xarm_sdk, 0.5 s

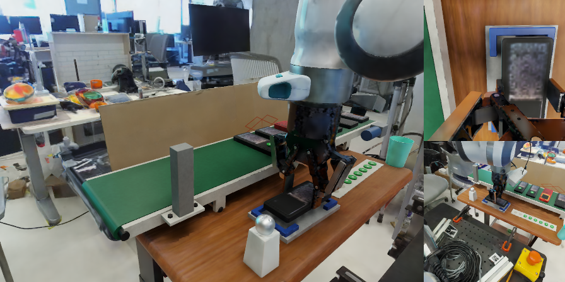R 488 54 36, 0 0 -100, -100 -3 0, 53. Camera 251 422 295, 75 -55 -37, -59 -81 2
arm.set_servo_cartesian([488.5, 54.4, 35.9, -179.9, -0.1, -88.4])
arm.set_gripper_position(513)

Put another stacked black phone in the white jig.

arm.set_servo_cartesian([491.9, 55.5, 28.2, -179.9, 0.0, -88.5])
arm.set_gripper_position(339)
